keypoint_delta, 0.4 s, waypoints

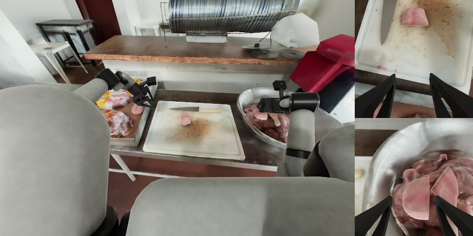R 447 421 486, 6 68 73, 100 -1 -8, 65. L -139 414 508, 57 82 7, 13 -1 -99, 50. Base. Camera 575, 0 72 69, 100 1 0

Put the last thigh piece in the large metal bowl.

R499495496494499502503499502 L500500500501500496499500504 B500500500
